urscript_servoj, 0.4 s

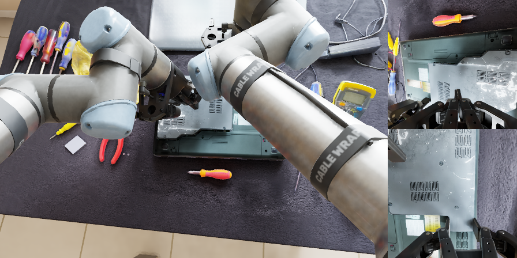R joints -55 -126 -85 -66 94 -59, 604 -20 36, -13 0 -99, 99 5 -13, 44. L joints -87 -105 -116 -49 65 180, 516 89 77, 2 -42 -91, -5 90 -42, 1. Camera 257 38 702, 30 7 -95, 10 -99 -4
servoj([-0.9608, -2.2044, -1.4750, -1.1434, 1.6428, -1.0220]) # right
rq_move(128) # right
servoj([-1.5113, -1.8394, -2.0329, -0.8476, 1.1316, 3.1482]) # left
rq_move(253) # left

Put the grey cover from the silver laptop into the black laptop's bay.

servoj([-0.9521, -2.2063, -1.4678, -1.1621, 1.6197, -1.0107]) # right
rq_move(246) # right
servoj([-1.5113, -1.8394, -2.0329, -0.8486, 1.1316, 3.1482]) # left
rq_move(255) # left
